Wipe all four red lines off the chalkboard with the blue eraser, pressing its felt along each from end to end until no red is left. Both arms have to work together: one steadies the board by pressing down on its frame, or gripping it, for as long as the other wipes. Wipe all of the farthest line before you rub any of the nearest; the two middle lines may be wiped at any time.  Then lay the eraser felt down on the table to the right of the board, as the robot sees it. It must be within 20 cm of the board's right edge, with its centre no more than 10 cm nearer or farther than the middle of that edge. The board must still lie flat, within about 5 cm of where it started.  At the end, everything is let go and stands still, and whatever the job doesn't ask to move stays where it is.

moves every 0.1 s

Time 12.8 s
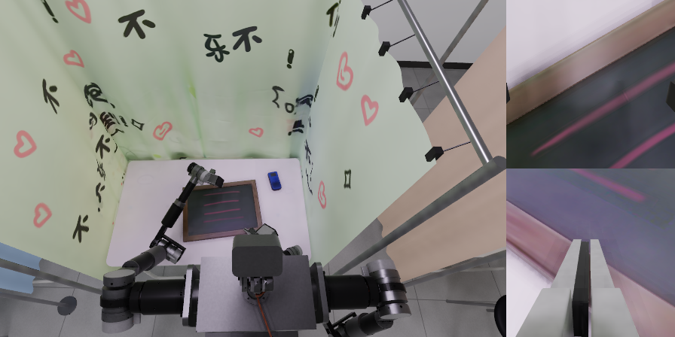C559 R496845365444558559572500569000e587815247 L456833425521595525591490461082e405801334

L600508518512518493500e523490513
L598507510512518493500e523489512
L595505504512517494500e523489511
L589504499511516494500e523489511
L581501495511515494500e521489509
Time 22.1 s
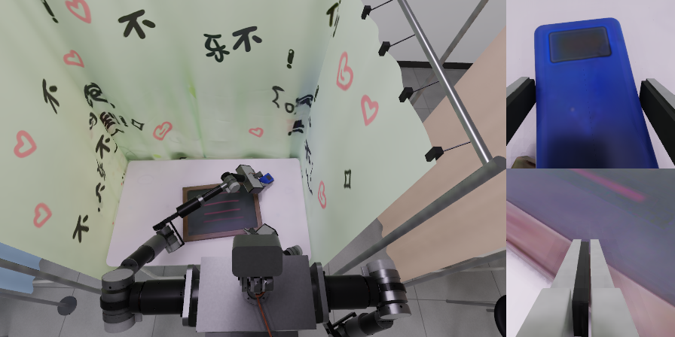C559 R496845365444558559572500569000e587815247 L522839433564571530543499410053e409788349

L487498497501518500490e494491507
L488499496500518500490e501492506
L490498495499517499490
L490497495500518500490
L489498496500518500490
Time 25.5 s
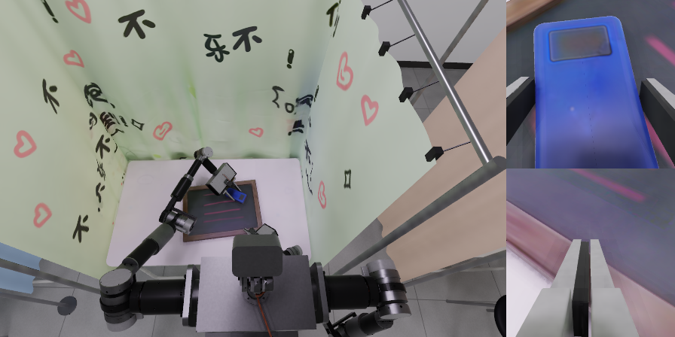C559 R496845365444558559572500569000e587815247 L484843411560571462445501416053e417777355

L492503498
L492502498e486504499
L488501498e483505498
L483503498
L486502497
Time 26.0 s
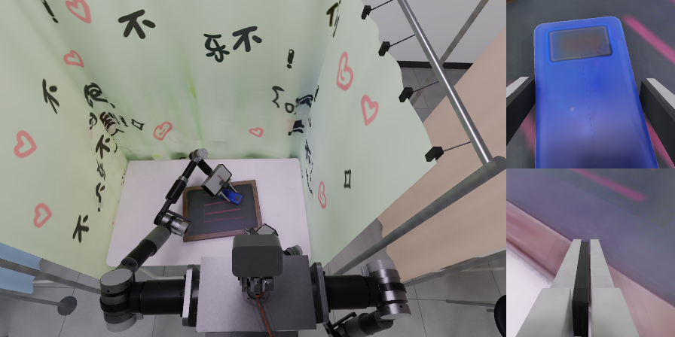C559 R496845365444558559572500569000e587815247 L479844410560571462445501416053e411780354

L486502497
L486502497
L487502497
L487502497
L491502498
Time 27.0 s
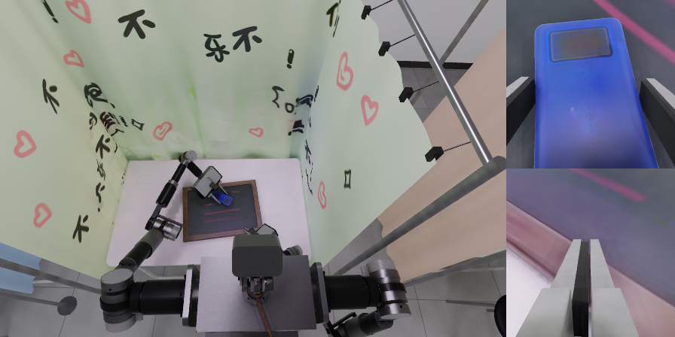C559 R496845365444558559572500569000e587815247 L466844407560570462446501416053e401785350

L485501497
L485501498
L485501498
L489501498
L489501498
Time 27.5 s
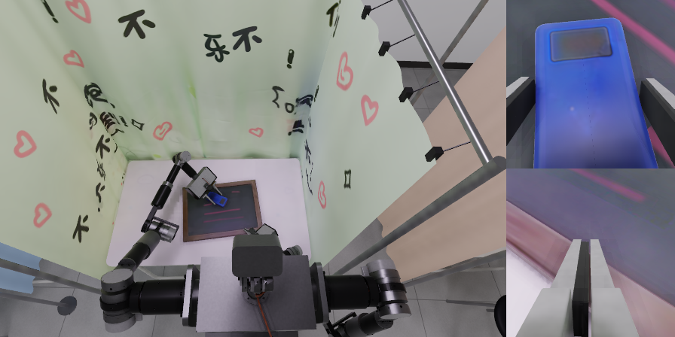C559 R496845365444558559572500569000e587815247 L459844406560570462446501416053e397786348

L487501498
L485501498
L485501498
L486501498
L486501497
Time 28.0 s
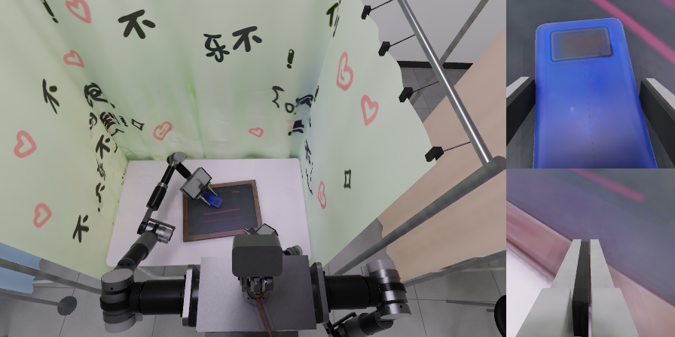C559 R496845365444558559572500569000e587815247 L452844405560570462446501416053e393787347

L486501498
L488502498
L489501498
L494501499
L491484498
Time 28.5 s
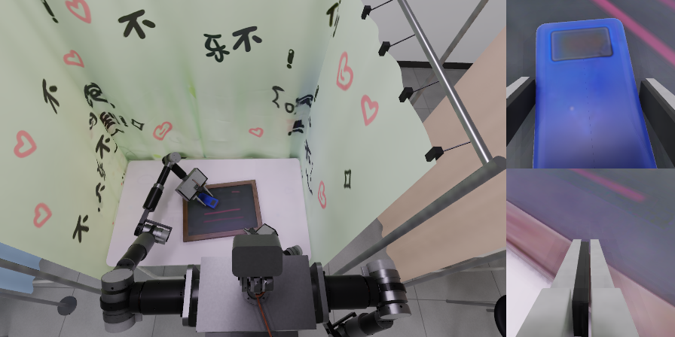C559 R496845365444558559572500569000e587815247 L447843404560570461445500416052e390788345

L485467497
L490478500
L497495501
L500501499
L501502499
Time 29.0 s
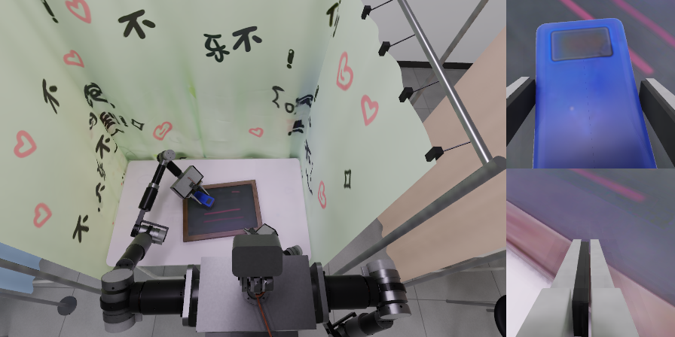C559 R496845365444558559572500569000e587815247 L443837403559571462445500416052e386788345

L500500500
L500500500
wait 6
L507501502e504498503
L527503509499500499490e516493510
L550505516499499498490e531486519
L567504518499500498490e542480523
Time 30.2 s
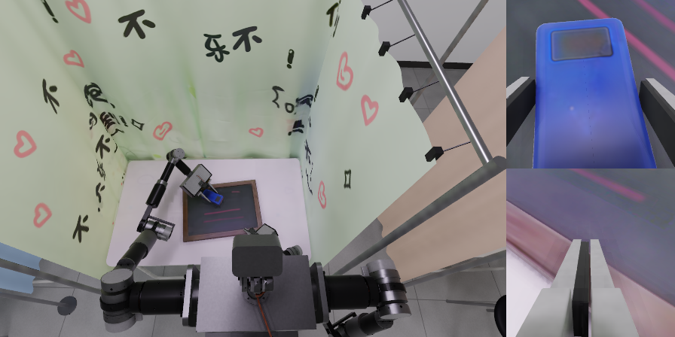C559 R496845365444558559572500569000e587815247 L458839408561569462447500415052e395783350

L574504516e549473525
L574502513e550470523
L565502508501501502490e545471517
L549501504502501503490e536476512
L529500501e521485506
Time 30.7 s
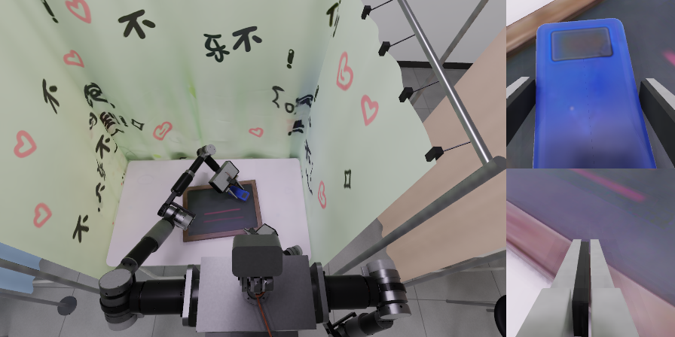C559 R496845365444558559572500569000e587815247 L490841414560570462446500416052e417770360

L511500500e509493503
hold
hold
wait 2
L500506500
L501512500
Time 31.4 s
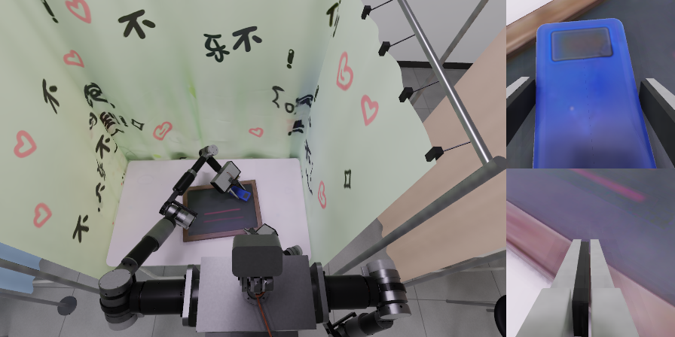C559 R496845365444558559572500569000e587815247 L491842414559571462446500416052e419769360

L501509499
L495503498
L489502498
L486503497
L486502497
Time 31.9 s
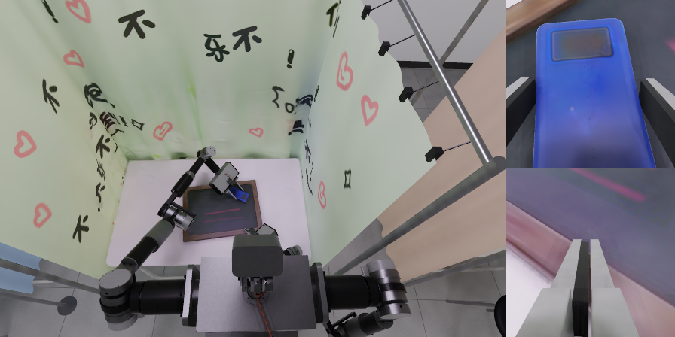C559 R496845365444558559572500569000e587815247 L488844413560571462446501416052e417771359

L491503498e487505499
L491502498e487503500
L487502498
L488502498
L490501498
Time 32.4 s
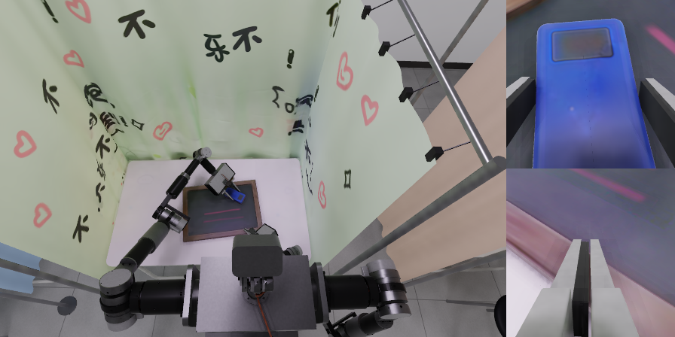C559 R496845365444558559572500569000e587815247 L483844412560570462446501416052e411774358

L487484498
L484467497
L490479499
L497496500
L500502499
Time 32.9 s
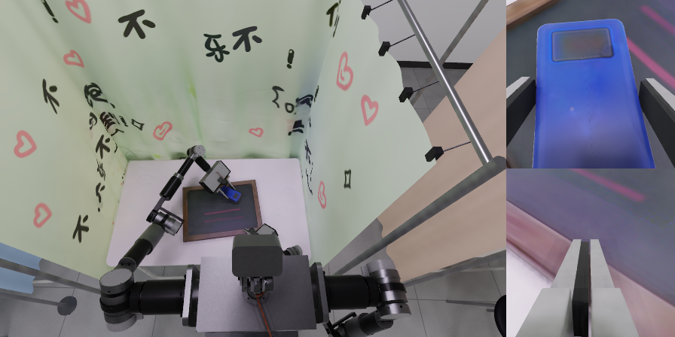C559 R496845365444558559572500569000e587815247 L478837411560571462446500416052e404778355

L501501500
L500500500
L500500500
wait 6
L503502496e500505497
L510506484e499516489
L518510470500500501490e498528479
L523511458e498535472
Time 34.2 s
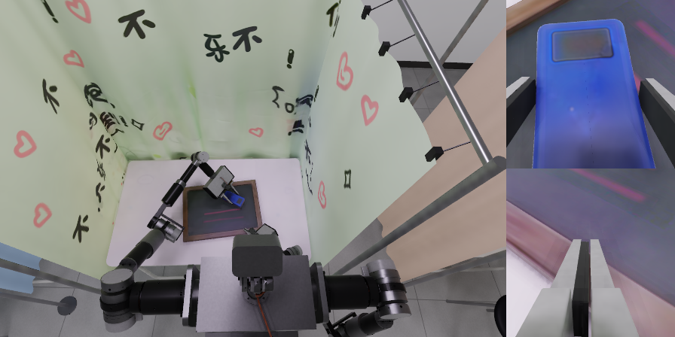C559 R496845365444558559572500569000e587815247 L484839402559571462446500416052e404785350

L525508454e498535469
L521505457e499529472
L513503471500501499490e499518481
L505501488e500507492
L501501498
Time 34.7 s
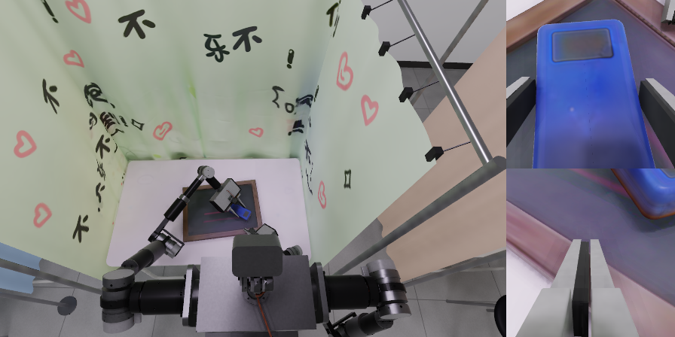C559 R496845365444558559572500569000e587815247 L491841388559571461445500417052e404796340

hold
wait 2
L500506500
L500512499
L501511499
L495506498
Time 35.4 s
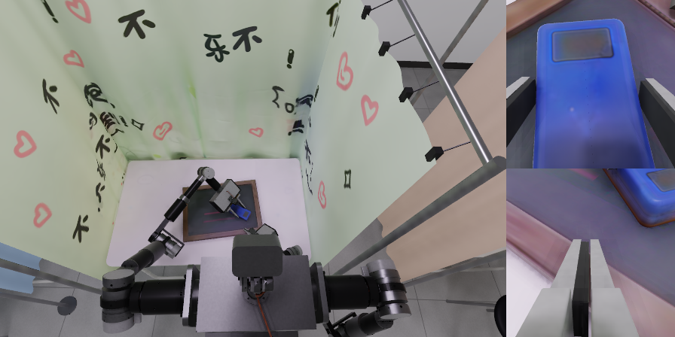C559 R496845365444558559572500569000e587815247 L491844388559571462445501416052e403796339

L489501498
L486501498
L485502498
L491501498
L491501498
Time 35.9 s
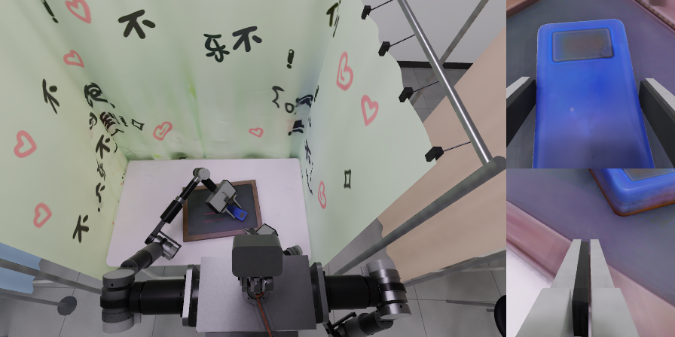C559 R496845365444558559572500569000e587815247 L486844387560571462445501416052e400797337

L487501498
L485501498
L485501498
L485501498
L486501498
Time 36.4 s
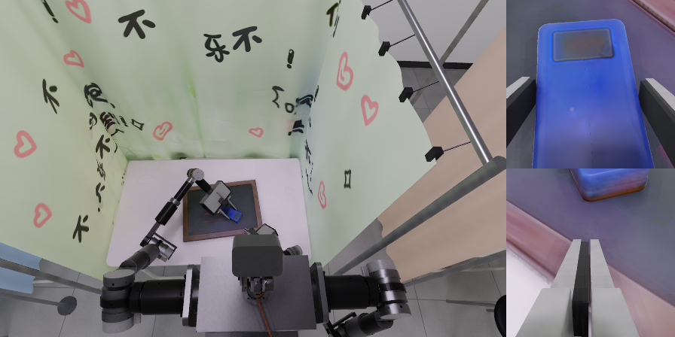C559 R496845365444558559572500569000e587815247 L479844386559571462445501416052e395798335

L489502498
L489502498
L487501498
L485501498
L485501498
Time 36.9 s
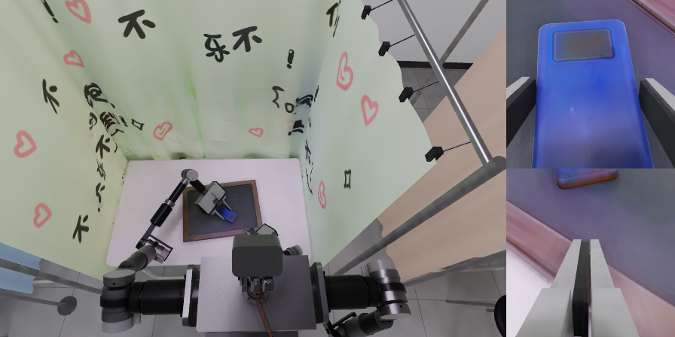C559 R496845365444558559572500569000e587815247 L472844385560571462446501416052e390799333

L485501498
L485501498
L488501498
L488502498
L486502498
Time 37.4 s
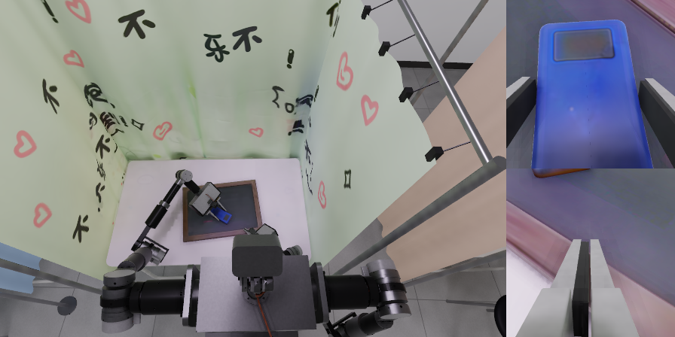C559 R496845365444558559572500569000e587815247 L465844384560571462446501416052e386799331

L485501498
L485501498
L485501497
L485501498
L488501498
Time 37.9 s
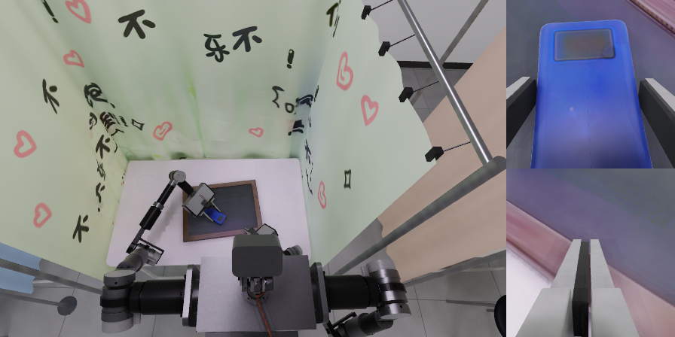C559 R496845365444558559572500569000e587815247 L458844383560571462445501416052e381799329

L488501498
L486501498
L485501498
L485501498
L485502498
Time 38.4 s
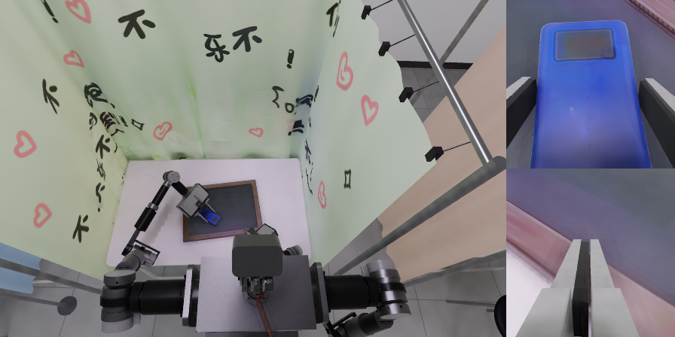C559 R496845365444558559572500569000e587815247 L452844382560571462445501416051e377799327

L485502498
L488501498
L487484498
L485467497
L501468501
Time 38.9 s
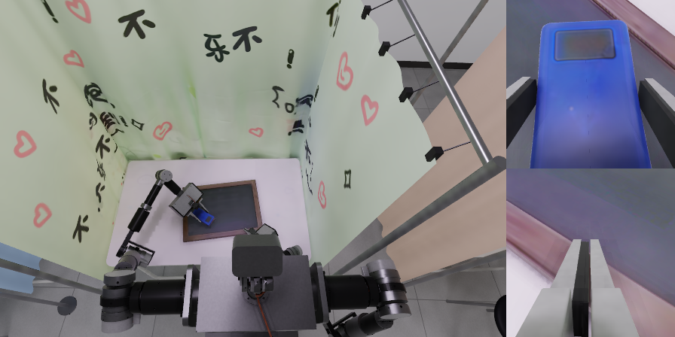C559 R496845365444558559572500569000e587815247 L444837380559571461445500416051e372798326

L517476505
L514487503
L504496501
L501501500
L501501499
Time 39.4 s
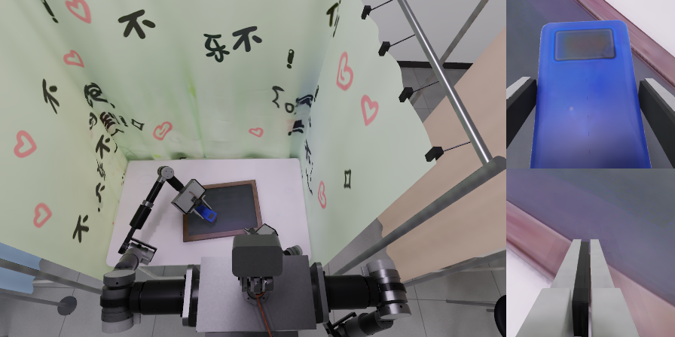C559 R496845365444558559572500569000e587815247 L449831381559571462445501416051e374797329

L500500500
hold
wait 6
L509501502e504500503
L532503508498499497490e515498511
L561504515496497495490e528494522
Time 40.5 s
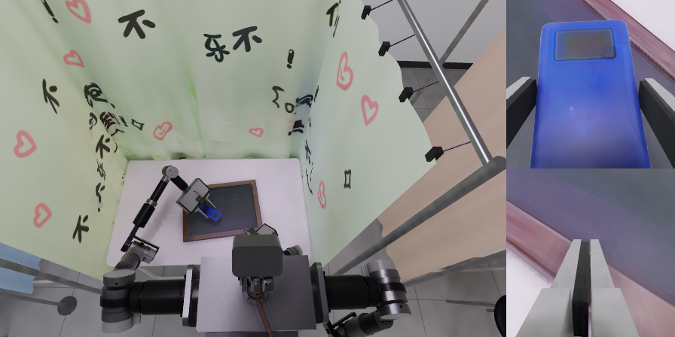C559 R496845365444558559572500569000e587815247 L458833384562569461447500415051e379795333

L585504519495497495490e541488532
L601504519496497496490e552482537
L608505518497496498490e558475538
L606506516498495501490e562468537
L596506515501495504490e561464532
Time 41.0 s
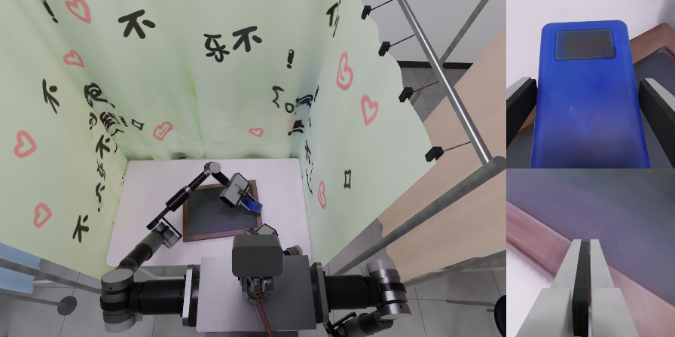C559 R496845365444558559572500569000e587815247 L510837396568564464456497410051e405784351

L582506515503495505490e557463526
L564505515504495505490e549465519
L544503513505496504490e537472512
L525501508504498503490e521483506
L509500503e509493502
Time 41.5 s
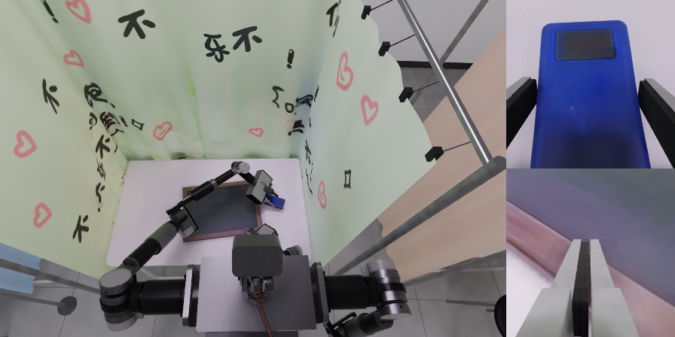C559 R496845365444558559572500569000e587815247 L536839402566571473462500407051e426771359

hold
hold
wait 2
L500506500
L500512500
L499515500
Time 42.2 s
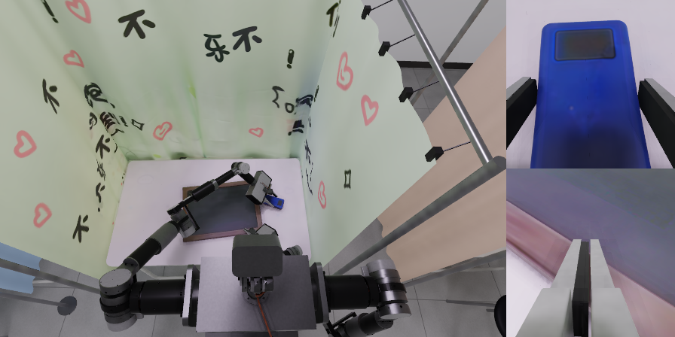C559 R496845365444558559572500569000e587815247 L535842403565571474463500407051e427771358

L501510499
L500507500e506506495
L500507500e506506494
L502505499
L501503500
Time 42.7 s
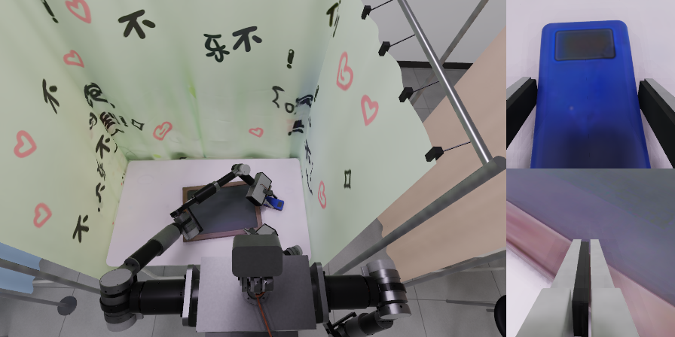C559 R496845365444558559572500569000e587815247 L535846403565571474463500407051e430772357

L500501500500500500521
L500500500500500500521
L500501500500500500507
hold
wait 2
R500491499 L498489501
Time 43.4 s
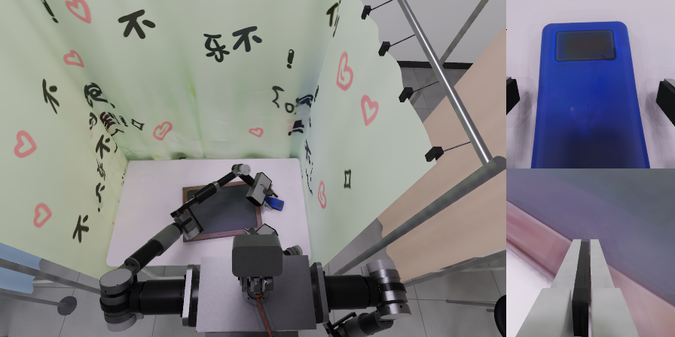C559 R496845365444558559572500569000e587815247 L535846403565571474463500407071e430772357

R500481499 L496478501
R503475497500500501540e500500500 L488466506500500499510
R506473494500500501540e503500498 L479459510500500500510
R504486496500500500540 L486475508
R501496499500501500540 L496494503
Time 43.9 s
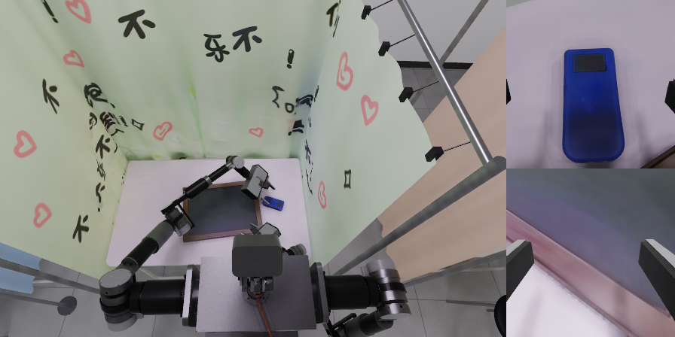C559 R498836363444559558572500569065e587814246 L530831405566571474463500407081e420770360

R500500500500500500526
R499500499500500500506
hold
hold
hold
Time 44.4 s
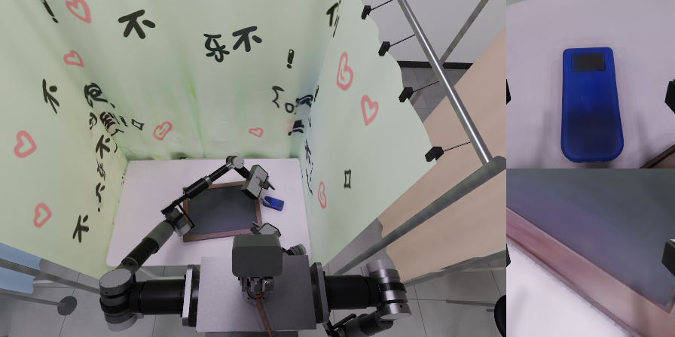C559 R498836363445560558572500569081e586814246 L530831405565571474463500407081e420771360

hold
hold
hold
hold
hold
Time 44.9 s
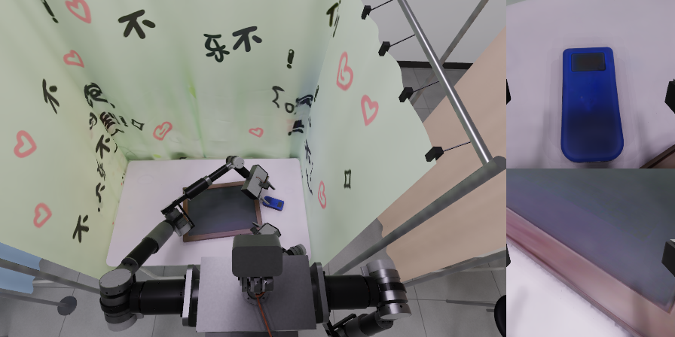C559 R498836363445560558572500569081e586814246 L530831405565571474463500407081e420771360

hold
hold
hold
hold
hold
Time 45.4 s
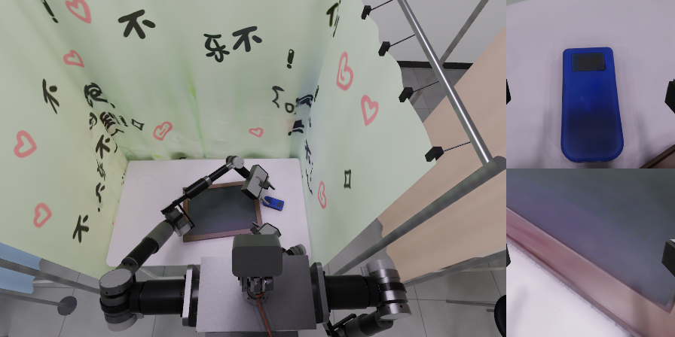C559 R498836363445560558572500569081e586814246 L530831405565571474463500407081e420771360

done
